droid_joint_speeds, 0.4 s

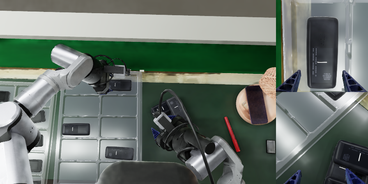R joints 4 -34 28 -133 -28 64 -99, 282 -81 95, 44 50 -75, 75 -66 0, 57. L joints -61 37 -58 -58 -96 -62 -27, 444 103 42, 0 -38 -92, -100 -1 0, 57. Camera 154 -9 1125, 23 1 -97, 2 -100 0

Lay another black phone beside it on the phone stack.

[-0.22, 0.04, 0.29, 0.05, -0.03, 0.19, -0.17, 0.45, 0.00, 0.00, 0.00, 0.00, 0.00, 0.00, 0.00, 0.45]
